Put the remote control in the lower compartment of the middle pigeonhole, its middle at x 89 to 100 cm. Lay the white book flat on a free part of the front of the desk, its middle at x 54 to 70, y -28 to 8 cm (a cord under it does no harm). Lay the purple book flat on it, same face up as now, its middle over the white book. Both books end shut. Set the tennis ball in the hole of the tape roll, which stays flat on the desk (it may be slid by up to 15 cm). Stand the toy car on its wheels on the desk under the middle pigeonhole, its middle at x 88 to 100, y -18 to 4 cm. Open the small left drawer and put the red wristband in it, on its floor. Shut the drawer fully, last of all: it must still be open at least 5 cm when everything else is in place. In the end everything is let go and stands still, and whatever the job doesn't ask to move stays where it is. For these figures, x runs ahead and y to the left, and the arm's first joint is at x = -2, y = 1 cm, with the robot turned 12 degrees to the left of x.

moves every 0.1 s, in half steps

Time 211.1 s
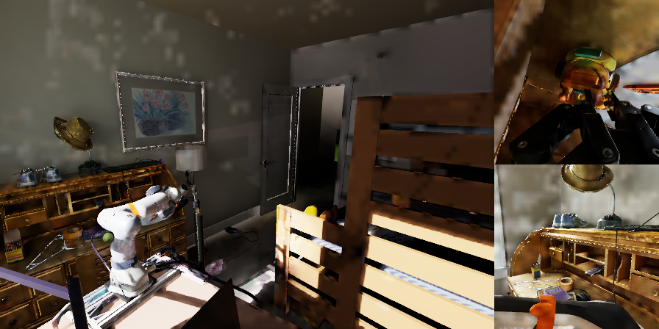C513 R319715734440569540463521409017e363643593

R501496496500500500483
R499496496500500500493
R493492498e508492498
R492484500
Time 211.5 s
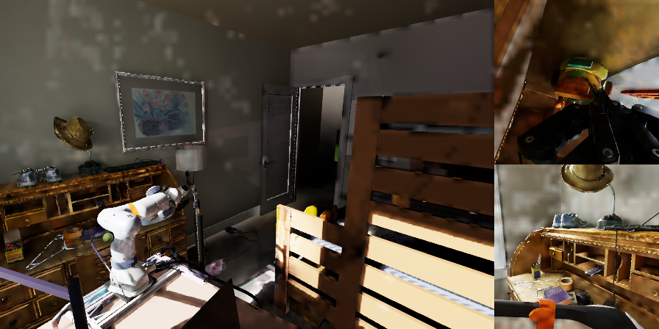C513 R320717734441570540463520409000e363643593

R492482500
R492482500
R491476496
R489472490
R488462476
R487450464502502501500
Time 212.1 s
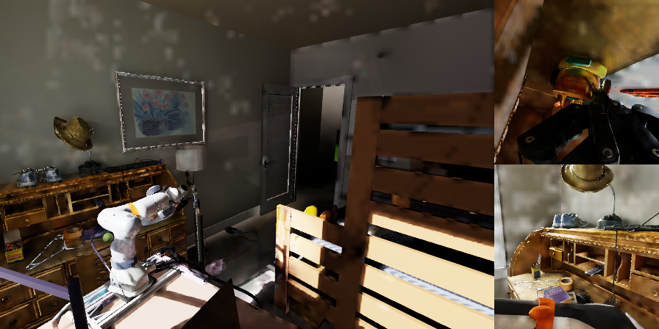C513 R319717733441570540463521409000e365642593

R482448459501512504500
R479450458498522507500
R470458460496534509500
R464468461494540510500
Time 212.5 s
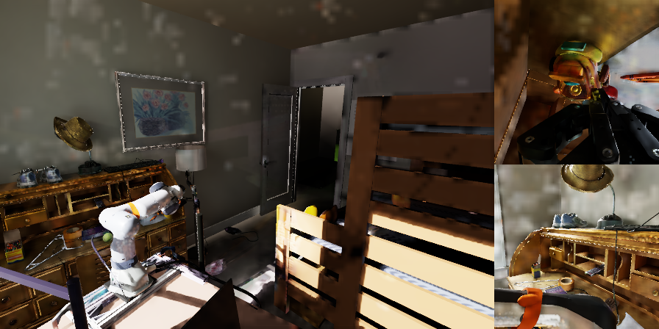C513 R316712731443567548453520414000e370636591

R462476462492546510500
R462476462492548510500
R465476465492548510500
R464472470492548510500
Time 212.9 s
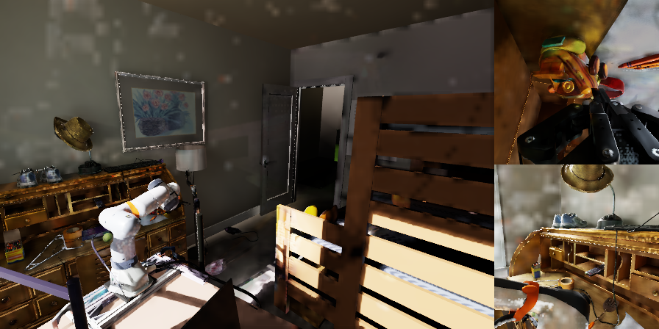C513 R310712729451565558433515427000e369629591

R464470472494548510500
R465468474494550510500
R465470474495550512500
R467470473495550512500
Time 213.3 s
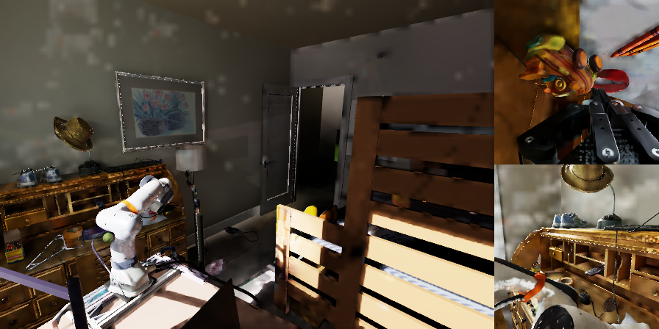C513 R305712728461564567419510442000e360623593

R470474477495548512500
R473480482495546512500
R479488489497540511500
R483498496496536509500
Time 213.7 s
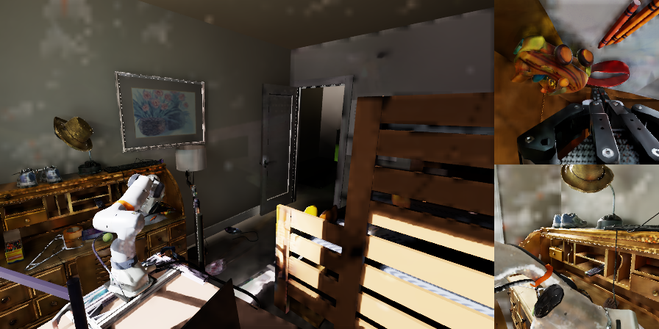C513 R299711727474563573407505463000e342617594

R489510507498532509500
R492516518498528509500
R492518525500524508500
R492522527500520508500
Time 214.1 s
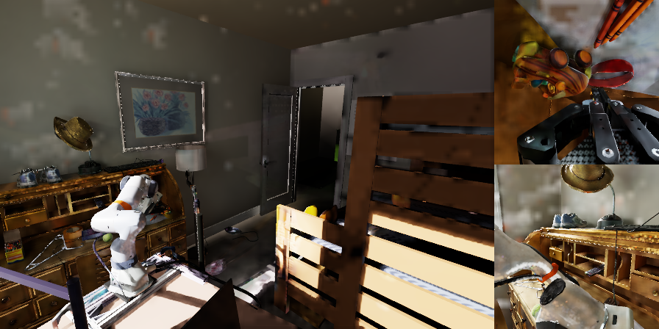C513 R298712729482564575403503475000e332618594

R493524522500516508500
R496526517499512506500
R498522511499510506500
R501520506498506507500
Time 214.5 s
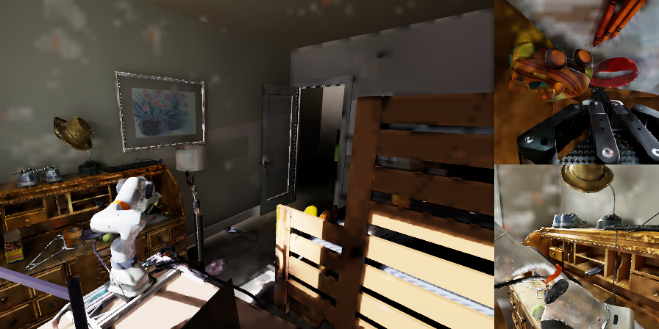C513 R297713731485563576402502479000e327621594

R503516503498506507500
R504516501497504505500
R504516499497504505500
R502516500497504505500
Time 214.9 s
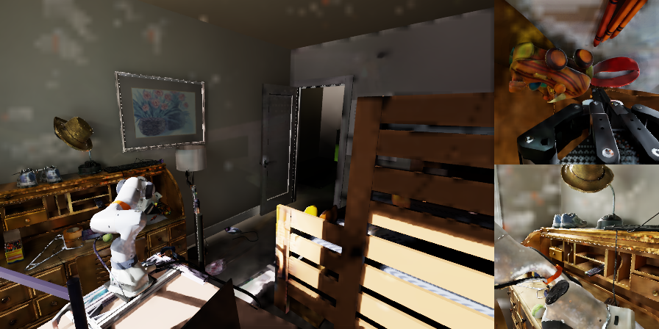C513 R297714732485563577402502480000e327621594

R502514500497504505500
R502510500
R500504500
hold
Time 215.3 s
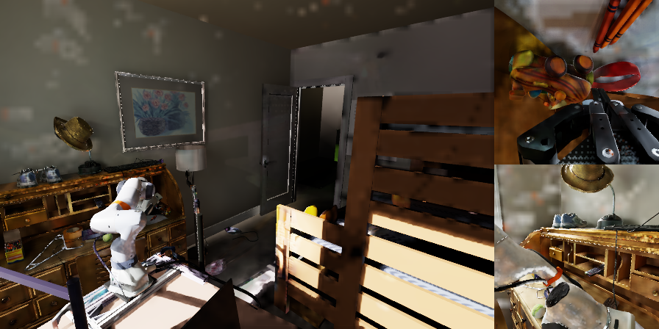C513 R297716732485563576402499481000e327623594

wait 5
R500502500
R500504500
R503510503
R504516509
R508524515
R511530518
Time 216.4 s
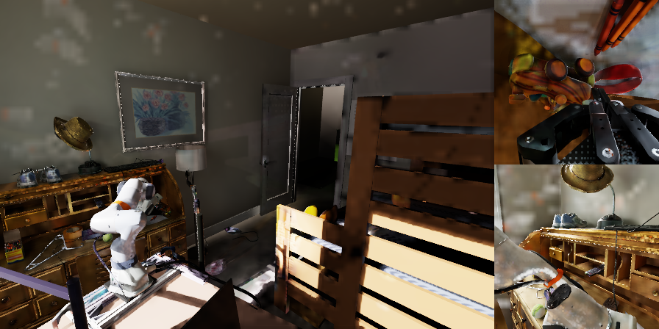C513 R297717732485564575402499481000e327625595

R510528524
R509524529
R507514535
R503506538
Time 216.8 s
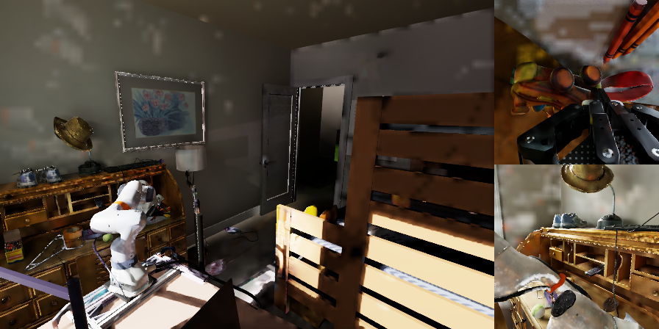C513 R299721735485564575402499482000e327629595

R502502541
R502502541
R504502540
R506504540
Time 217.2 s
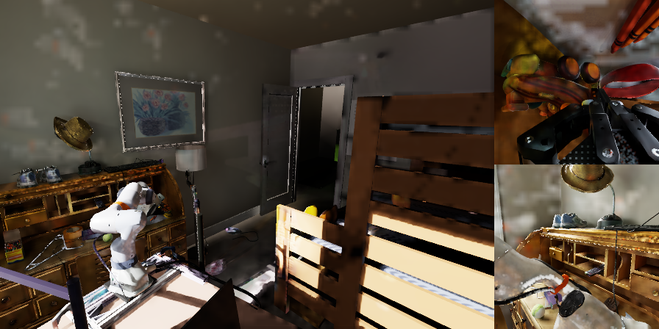C513 R299720740485564575402499481000e325634595

R508502539
R510502541
R512502534
R511502530
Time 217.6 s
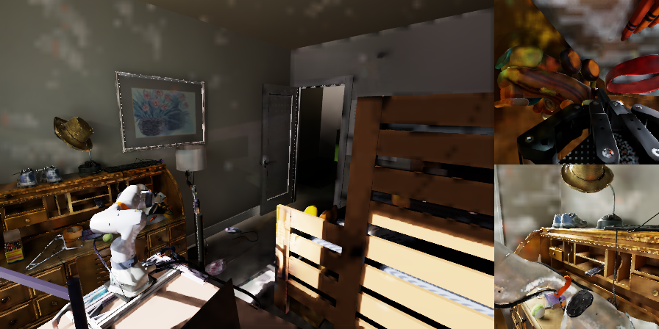C513 R299720744485564575402499481000e324640595

R512504522
R510504514
R511506510
R510506506
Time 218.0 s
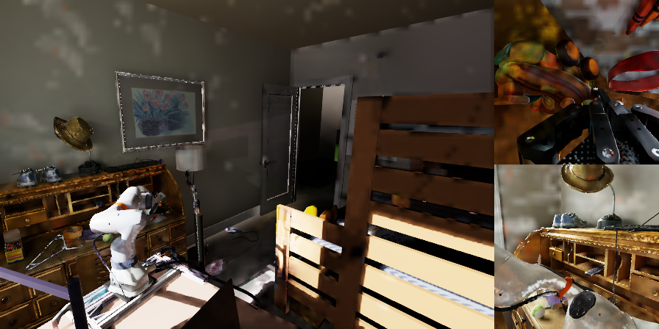C513 R299719746485564576402499481000e324643595

R513500501
R512496497
R514480488
R513464478
R516444463
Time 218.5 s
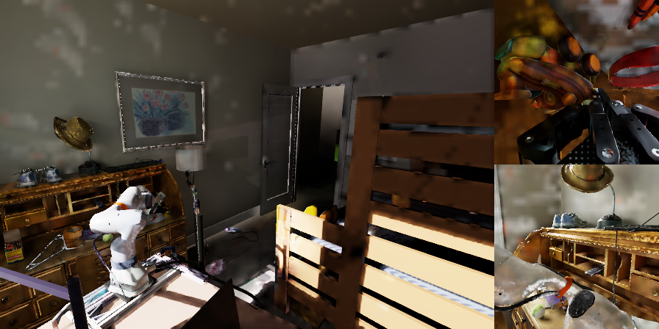C513 R299717746485562577402499482000e324641595

R514430447
R522430439495490495514
R529434431494480491508
R543446430492468485518
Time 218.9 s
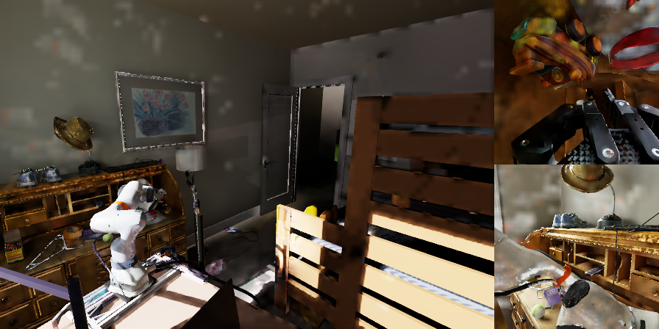C513 R303709743484562577402499480012e329629595

R553454431491458482509
R556460433493452479523
R552462434493448479514
R542464436493446479526
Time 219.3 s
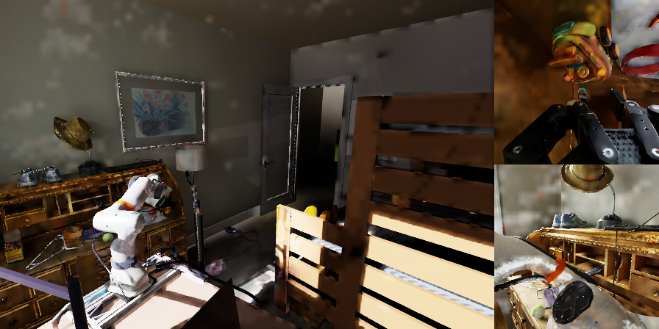C513 R314705739475566571407505463034e345619594

R535464440493446479518
R525474451495452481526
R519484460498456484517
R512500472501464485530
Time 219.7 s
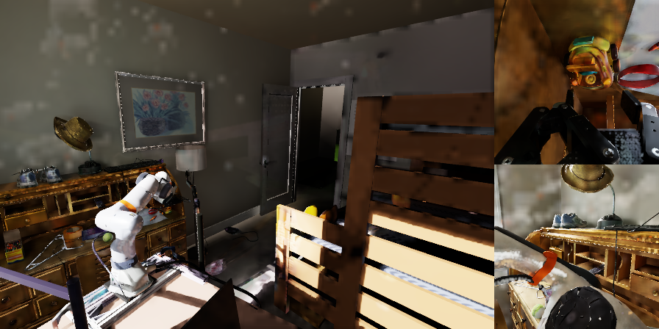C513 R322703735468571563416509447057e356615592

R506512484501468487522
R498512492502476491517
R492508500505480495509
R487498505505484497500
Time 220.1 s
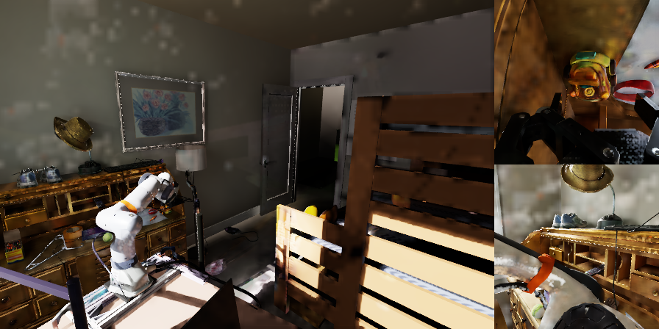C513 R325707733465573558421511439083e360617592

R485490506505488497500
R484486504505490497500
R484482504507490496500e514504497
R482482502507490496500e514502497
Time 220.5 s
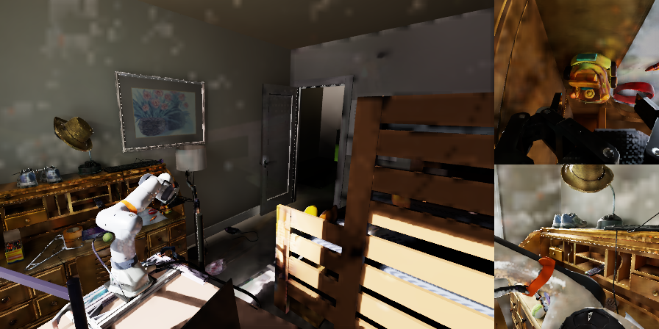C513 R325708734464573558423512437083e360618592

R484484502506492499500
R488486501504496501500
R494490499
R496494499
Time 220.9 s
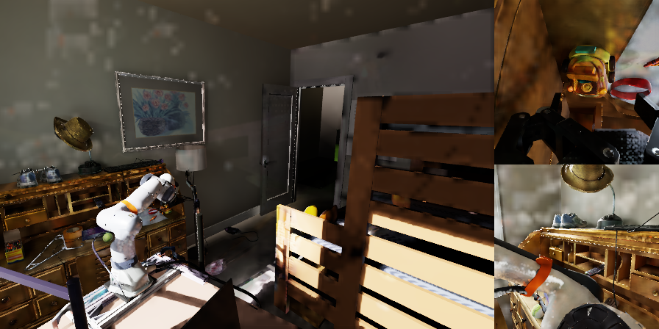C513 R323706734463572558425514435083e362619592

hold
hold
hold
hold
hold
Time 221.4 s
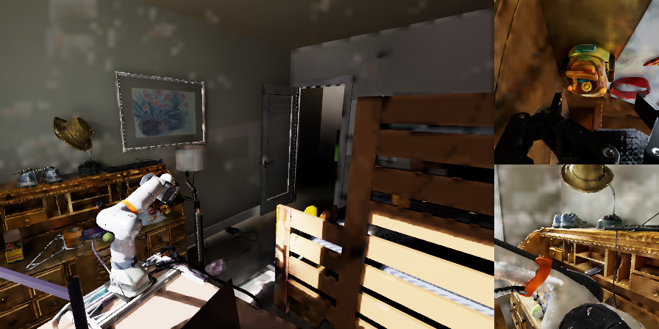C513 R323706734463572558425514435083e362619592

hold
R500502500
R499506504
R497512513503502497500
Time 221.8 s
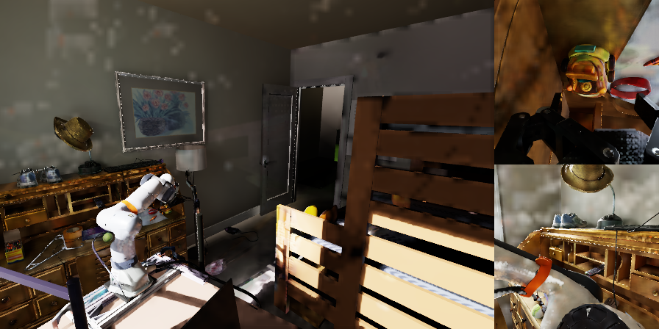C513 R323706734463572559425514435083e362619592

R495520524505502497500
R494528534507504494500
R492532545507506494500
R493534547507506494500
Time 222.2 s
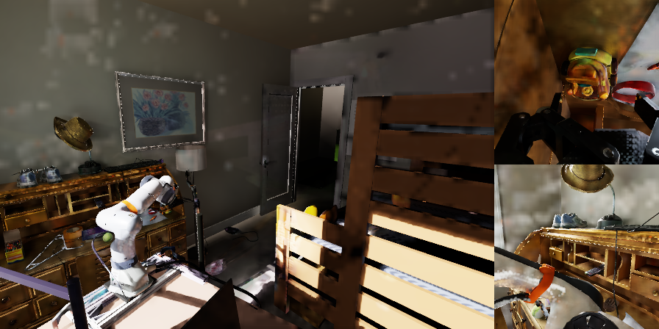C513 R322710736464571560424515437083e360623593

R494532545507504494500
R497528538505504495500
R500524533505502495500
R501522529503502495500
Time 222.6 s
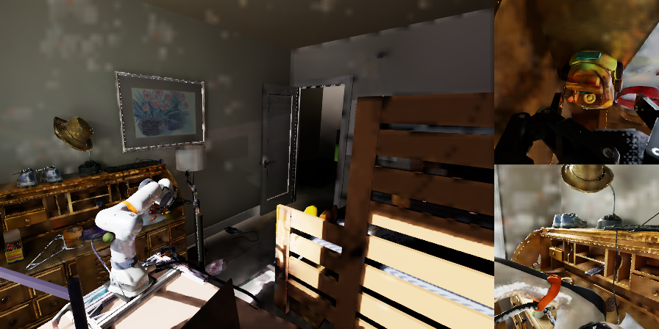C513 R320714739465570562424516438083e357628595

R500522525503502495500
R497522523503502495500
R497522521
R497520521503500495500
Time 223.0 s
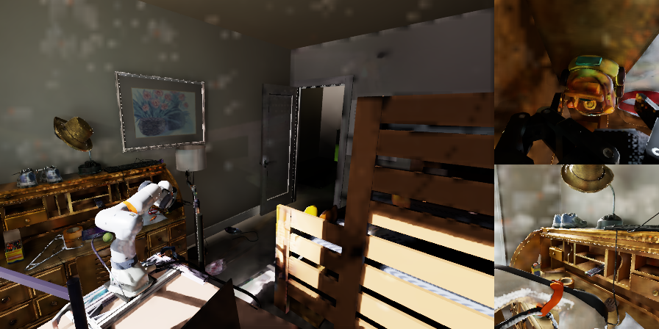C513 R320717740465570562423516438083e356632595

R497518521503500495500
R500514518502500493500
R500510518502500493500
R502506516502500493500
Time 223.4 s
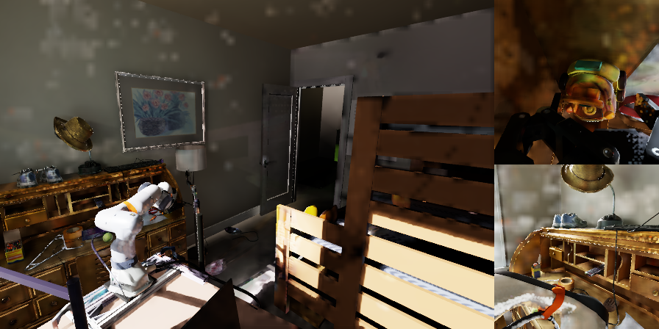C513 R319719740465570562423517438083e354634596

R502502516
R503500514
R503500514
R500500510
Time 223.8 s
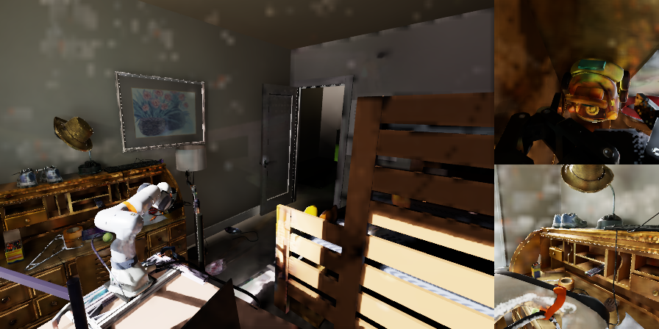C513 R319719742467570563423519439083e353635596

R499502506
R499502504
hold
hold
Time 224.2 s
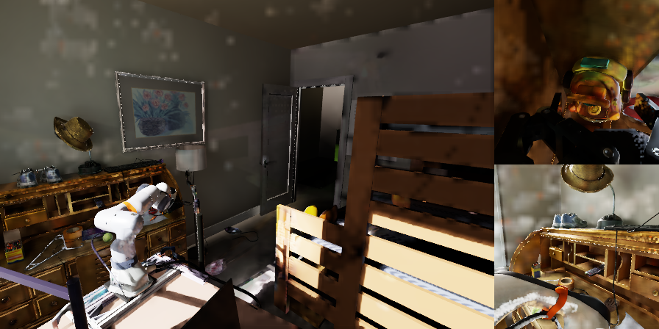C513 R319719743468570563424520439083e352636596

hold
hold
hold
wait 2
R496500493
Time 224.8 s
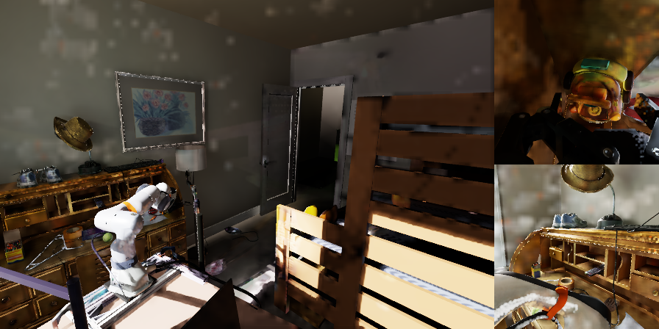C513 R319719743467570563423519439083e352636596

R491502490499502502500
R486502487499508502500
R483502481500514500500
R480500478500518500500
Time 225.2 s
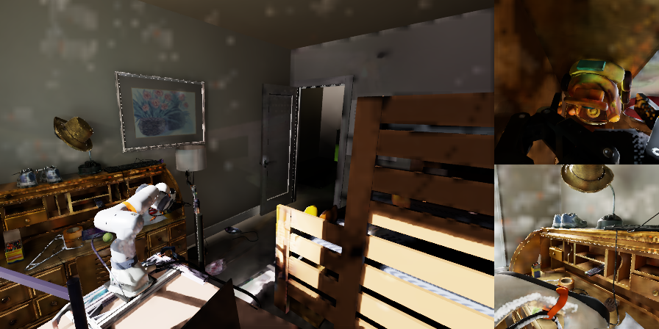C513 R318720742469570564421518442083e350636596

R479496474501520498500
R483490471500520498500
R489488470500520498500
R495490470500518498500
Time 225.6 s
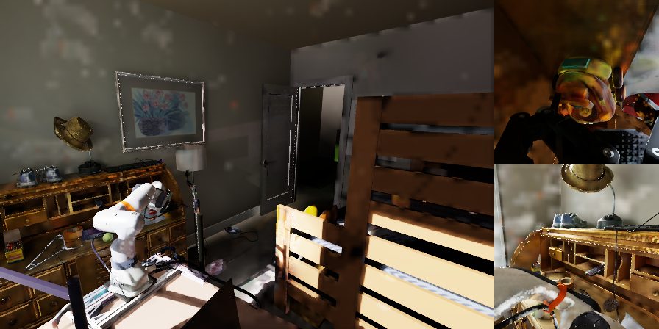C513 R314720741475570567415518450083e345633597

R502492473500514498500
R506494476497508497500
R511494477498506499500
R514494482
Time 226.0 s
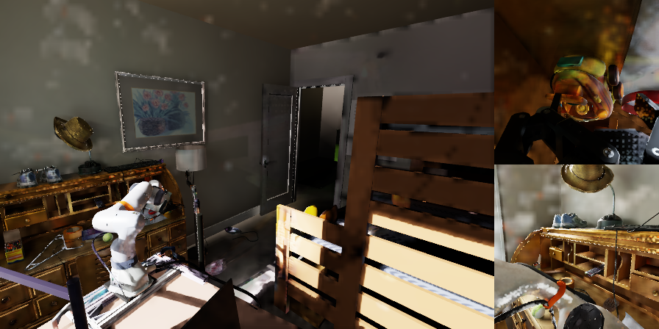C513 R314720740478570568413518454083e342631597

R515496484
R513498486
R514500488
R511498487
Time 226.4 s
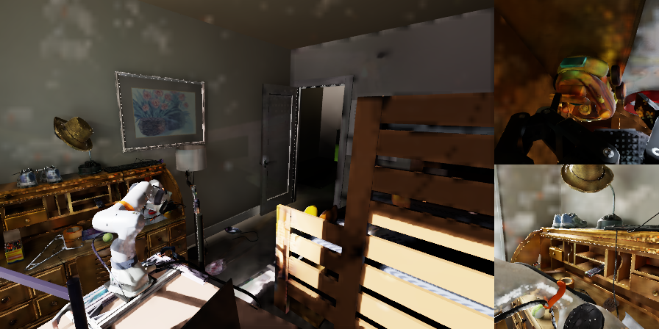C513 R315719740479570568413518454083e343630597

R509498487
R507498488
R507498488
R507498488
R507498488
R505498488
R504498491
R502500493
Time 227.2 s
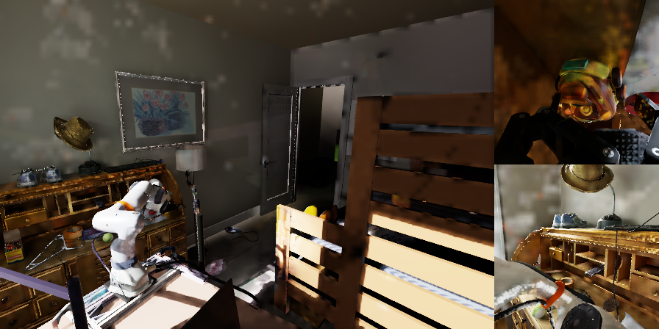C513 R316719739479570568413518455083e343629596

hold
hold
hold
hold
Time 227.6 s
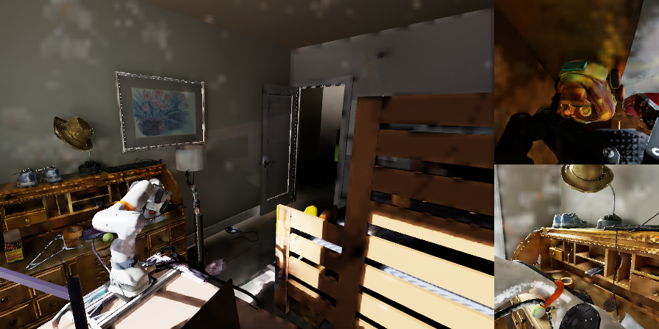C513 R316719739479571568413518454083e344628596

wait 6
R499498504500498500500
R501498506
R505496511500494500500
R508496517500492500500
R513494521500488500500
R517496527500484500500
R518500531500484500500
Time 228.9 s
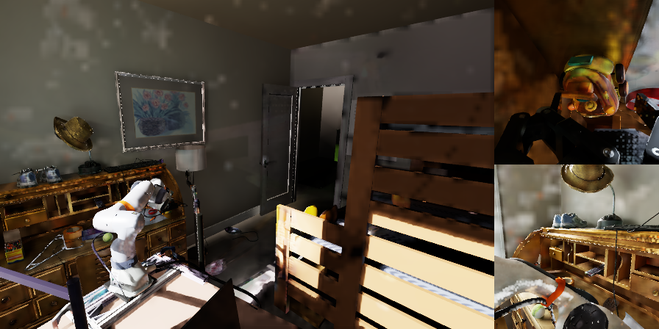C513 R317717740477571567414517452083e346628596

R518506533501484498500
R511514530501488498500
R505520528503490497500
R498524525503492497500
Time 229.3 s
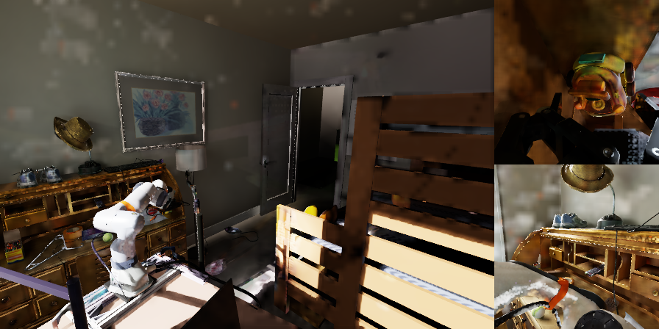C513 R319717743474571565416516449083e347632596

R495524524503494497500
R495524524503494497500
R494522524503494497500
R493520522503494497500
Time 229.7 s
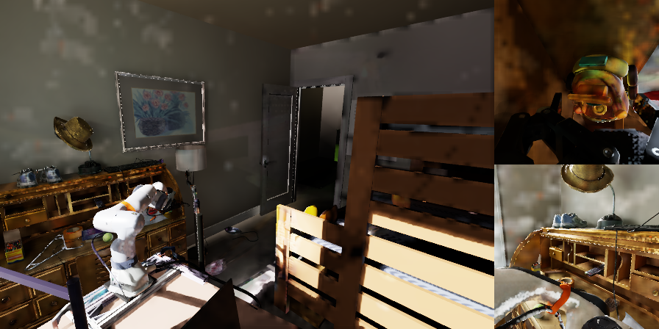C513 R318719744473571565416516448083e346636597

R495518522503494495500
R498516517503494495500
R499514515503494495500
R501514512501496496500
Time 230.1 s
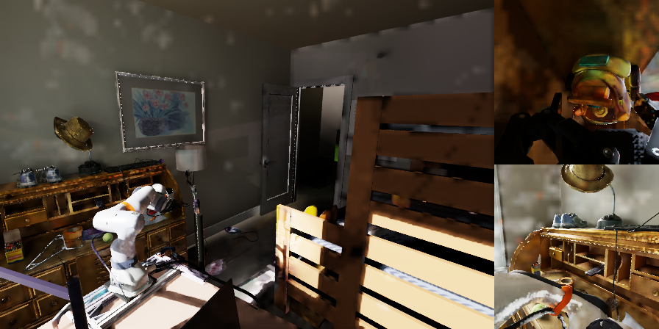C513 R318720746473571566416516448083e345640597

R500512510501496496500
R500510510501496496500
R502510508501496496500
R499510506501496496500
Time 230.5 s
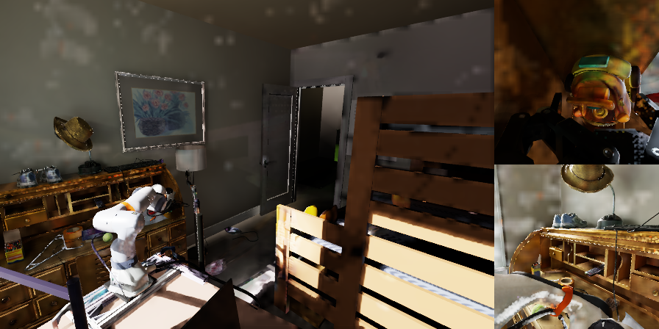C513 R317721746473571565416516447083e344641597

R499508506
R497502503
R494498499
R491494496502502500500
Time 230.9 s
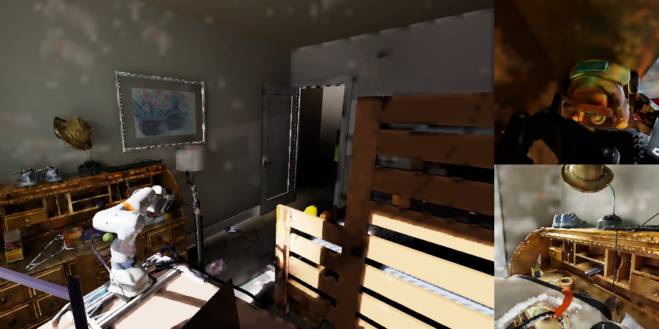C513 R317723746473571565417517447083e343643597

R489494490
R486494487502506500500
R487496482502508500500
R490496478500510500500
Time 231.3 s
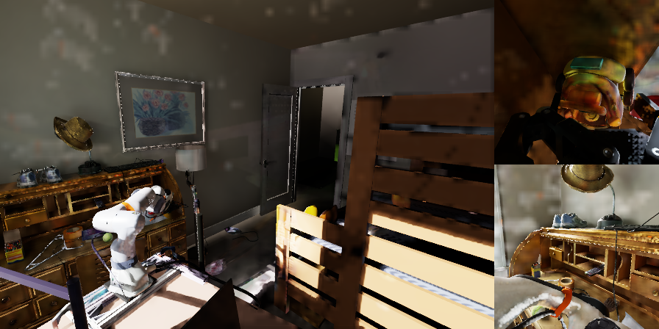C513 R314723746473570567417518448083e342643597

R493496473498510499500
R500492473498510499500
R502488475498510499500
R507484478498510499500
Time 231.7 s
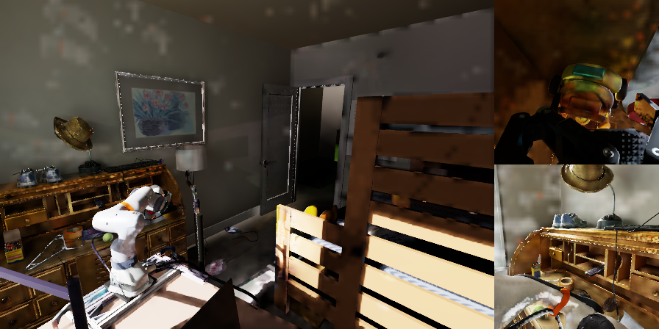C513 R311724744475570567416519450083e341641597

R509486479496508501500
R512486481496508501500
R515486484496506501500
R515486484498506500500
